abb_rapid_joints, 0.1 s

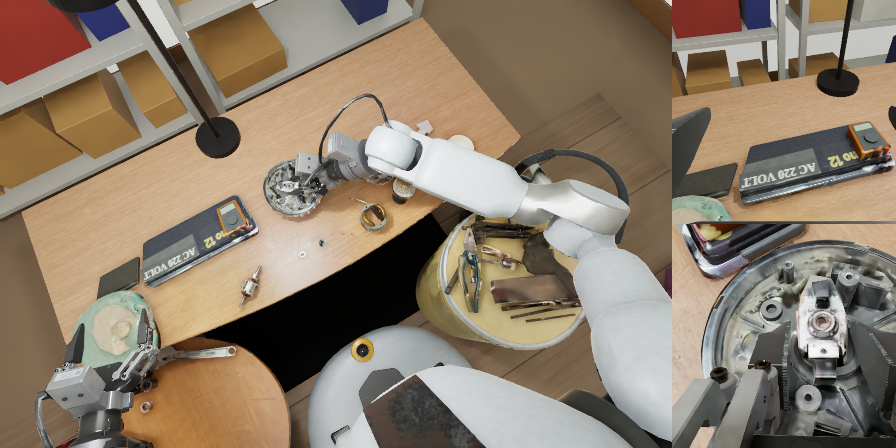R joints -26 53 -18 86 27 -35 -32, 570 -43 232, 39 62 -68, 85 -53 0, 36. L joints 97 -61 -70 -134 -39 33 24, 417 331 460, 92 -27 -28, -28 -96 1, 98. Camera 215 27 1049, 25 -13 -96, -50 -87 -1
T_ROB_R: MoveAbsJ [-26.4,52.7,-18.1,85.6,27.3,-35.1,-32.3], vmax, fine, tool0;
T_ROB_R: g_MoveTo 35.8;
T_ROB_L: MoveAbsJ [97.3,-61.0,-69.8,-134.4,-38.8,33.4,24.3], vmax, fine, tool0;
T_ROB_L: g_MoveTo 98.4;

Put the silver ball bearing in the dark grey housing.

T_ROB_R: MoveAbsJ [-25.9,52.4,-18.0,86.4,27.8,-36.0,-32.3], vmax, fine, tool0;
T_ROB_R: g_MoveTo 34.7;
